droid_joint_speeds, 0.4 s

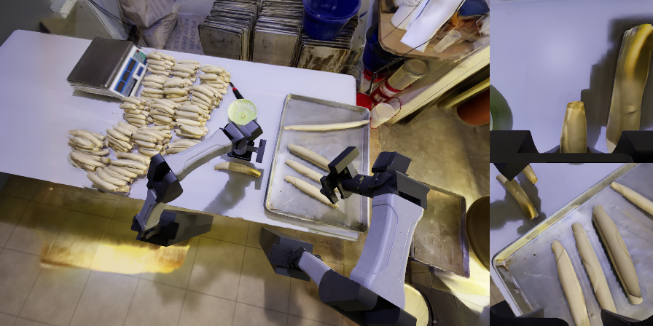R joints -18 87 84 -76 -30 -66, 283 -345 192, 31 42 -85, 78 -63 -2, 74. L joints -40 134 121 -67 -6 52, 394 45 69, 19 -2 -98, -98 2 -19, 32. Camera 113 -75 794, 30 7 -95, 21 -98 -1

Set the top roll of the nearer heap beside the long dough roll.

[0.00, 0.00, 0.00, 0.00, 0.00, 0.00, 0.00, -0.07, 0.09, -0.05, 0.09, -0.01, -0.07, 0.61]
